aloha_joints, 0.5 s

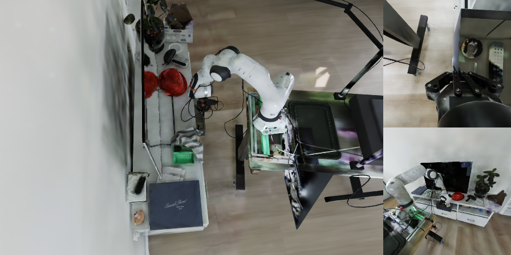R joints -25 69 -5 -105 50 148 3, 385 -195 85, -6 41 -91, 98 18 1, 3. Camera 410 802 1783, 3 -46 -89, -100 -8 1
[-0.435, 1.202, -0.082, -1.825, 0.877, 2.589, 0.056, 0.04]

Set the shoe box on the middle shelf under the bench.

[-0.439, 1.229, -0.070, -1.809, 0.911, 2.603, 0.042, 0.00]
